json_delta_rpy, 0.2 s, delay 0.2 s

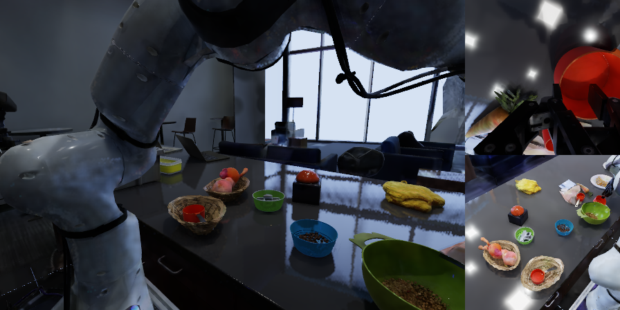R 362 -644 83, 31 5 -95, -42 90 -9, 36. Camera -133 -422 370, 74 64 -21, 65 -76 -2

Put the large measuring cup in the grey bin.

{"arm": {"position": {"x": 0.3, "y": 0.5, "z": -1.2}, "grip": 0.40}}
